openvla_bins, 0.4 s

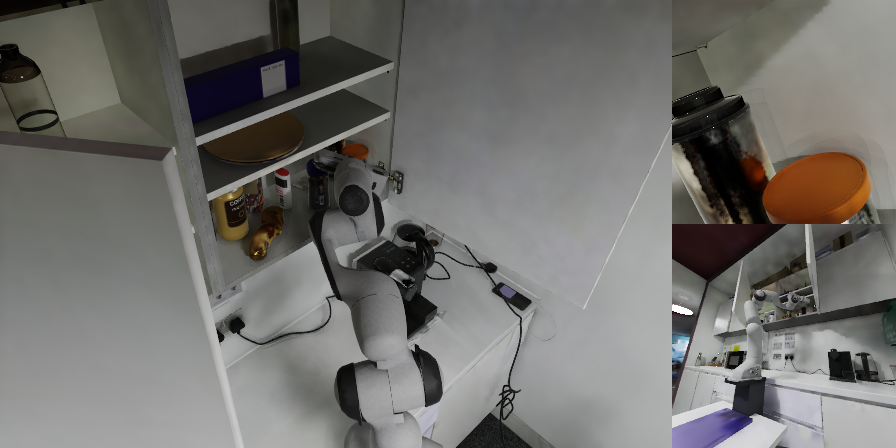R 38 -174 1388, -1 -44 90, 94 31 16, 0. Camera 1584, 0 -77 -64

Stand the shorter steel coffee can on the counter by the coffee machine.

133 110 153 128 132 135 0
